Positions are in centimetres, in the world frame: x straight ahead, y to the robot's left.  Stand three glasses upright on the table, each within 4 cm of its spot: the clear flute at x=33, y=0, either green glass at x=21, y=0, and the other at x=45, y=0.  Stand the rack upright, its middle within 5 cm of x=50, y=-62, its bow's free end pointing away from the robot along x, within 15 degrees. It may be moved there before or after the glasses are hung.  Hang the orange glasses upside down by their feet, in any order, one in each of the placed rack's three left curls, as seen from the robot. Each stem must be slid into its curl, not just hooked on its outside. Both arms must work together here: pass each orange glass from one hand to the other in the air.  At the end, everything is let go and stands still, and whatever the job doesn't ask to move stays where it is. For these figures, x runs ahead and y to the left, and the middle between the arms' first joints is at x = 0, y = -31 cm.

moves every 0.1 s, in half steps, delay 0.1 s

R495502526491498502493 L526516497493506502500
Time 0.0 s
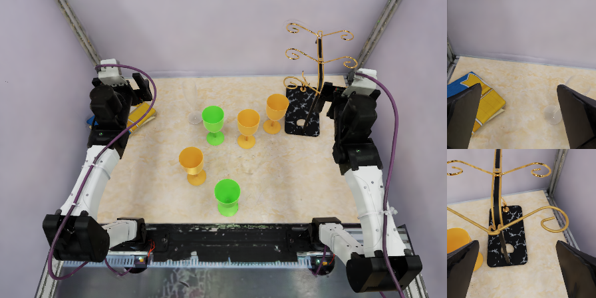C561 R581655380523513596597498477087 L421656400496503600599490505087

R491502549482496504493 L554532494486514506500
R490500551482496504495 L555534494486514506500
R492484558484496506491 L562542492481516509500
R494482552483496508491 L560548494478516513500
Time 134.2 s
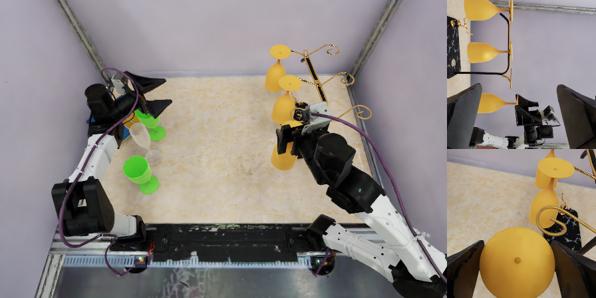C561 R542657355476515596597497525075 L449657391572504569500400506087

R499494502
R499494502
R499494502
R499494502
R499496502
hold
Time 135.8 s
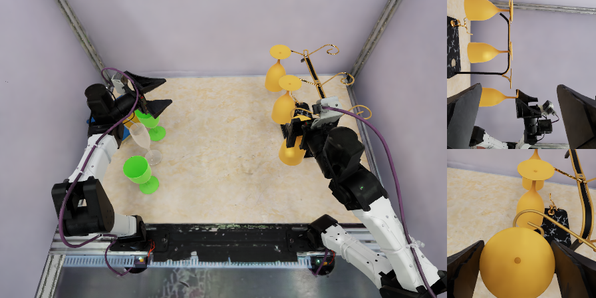C561 R550656360481515597598498520075 L449657391572504569500400506087

R528476518502486501490
R524472517504484501490
R515474521502484501490
R513472522504486501490
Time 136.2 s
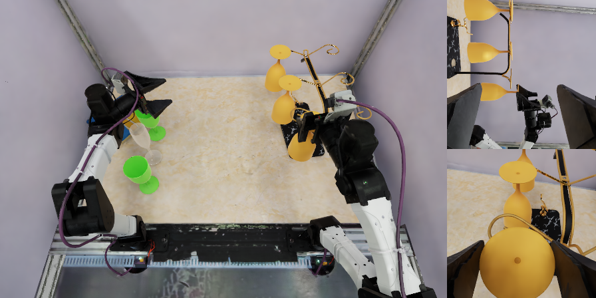C561 R558656364481517597598498520075 L449657391572504569500400506087

R505468526506486502490
R505468528508488502490
R502466532508490500490
R499460533512492501490
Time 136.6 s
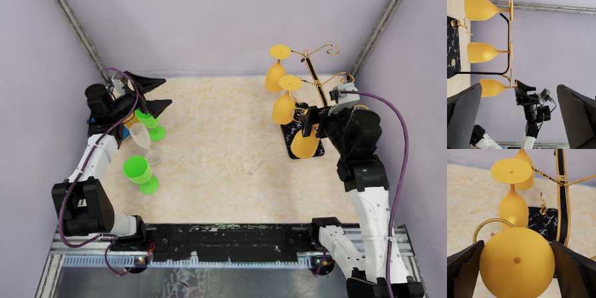C561 R561658369478520595597500523075 L449657391572504569500400506087

R493458533512494501490
R489460532512496501490
R486460529512498501490
R482458528512500501490
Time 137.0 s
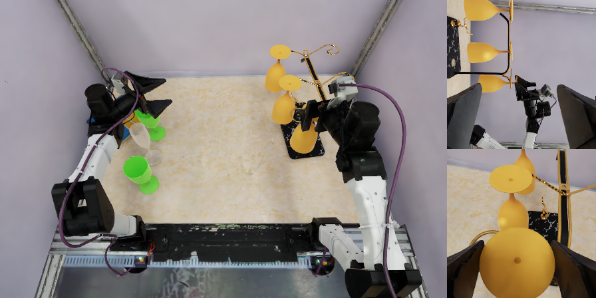C561 R560659374475520595597500525075 L449657391572504569500400506087

R475460522510500501490
R476460520510502501490
R479460517510504501490
R482462514510504501490
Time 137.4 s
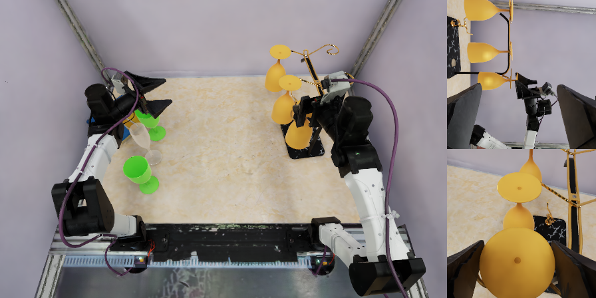C561 R556658377473520594596499528075 L449657391572504569500400506087

R484462512510506503490
R482464512510506503490
R482464512510506503490
R480464511509506505490
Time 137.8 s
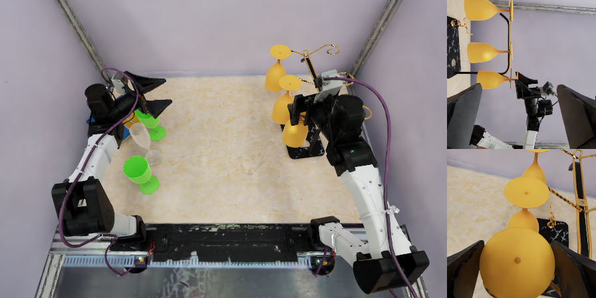C561 R552658379472519594596497529075 L449657391572504569500400506087

R481462507509506505490
R482462505509506506490
R482462504509506506490
R483464502507506506490
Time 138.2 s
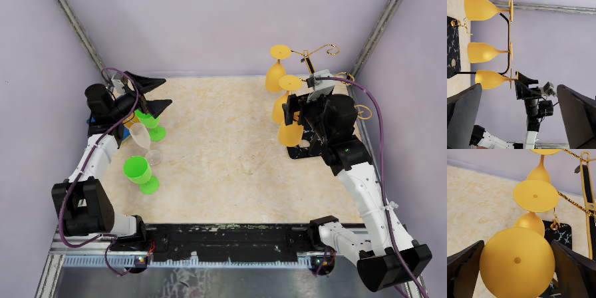C561 R548658379472519594596496529075 L449657391572504569500400506087

R484464498507506506490
R483466493507506506490
R483466487507504506490
R482468481506502508490
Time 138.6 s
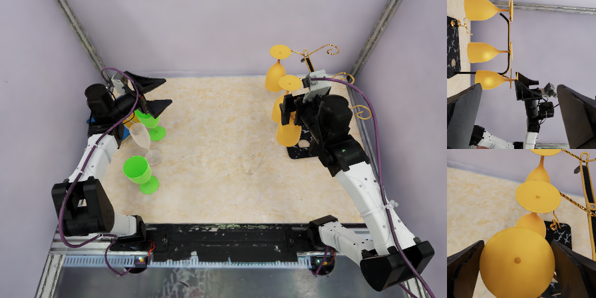C561 R547658379475519595596495526075 L449657391572504569500400506087

R486468475506500508490
R488470470506500510490
R494474467506500510490
R497482466502498507490
